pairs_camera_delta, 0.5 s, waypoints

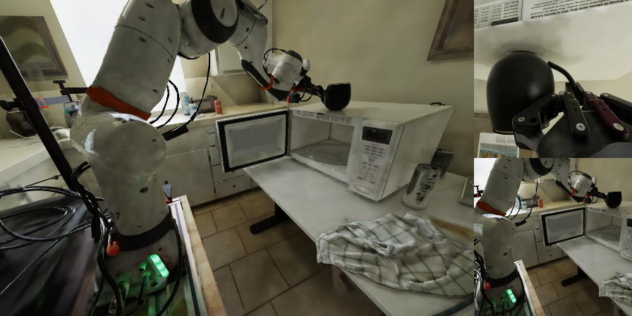R 426 -310 823, 89 31 33, -20 -39 90, 12. Camera 469, -9 -91 -41

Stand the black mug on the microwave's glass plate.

position x=-1 y=-7 z=-2 rotation rx=+0.0 ry=-0.1 rz=-0.1 grip=-12
